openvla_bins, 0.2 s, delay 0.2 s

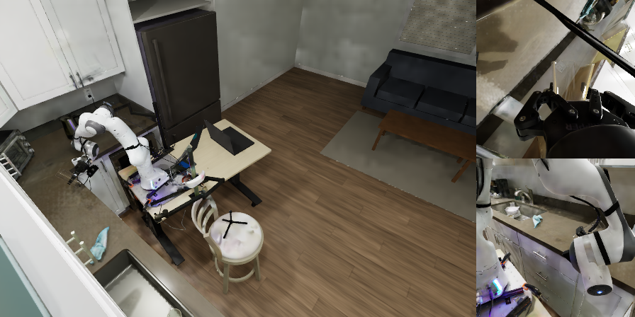R -1171 158 1833, -8 68 -73, 68 -50 -54, 70. Camera 1480, 0 -74 -67

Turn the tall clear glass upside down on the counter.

125 132 139 132 98 164 147
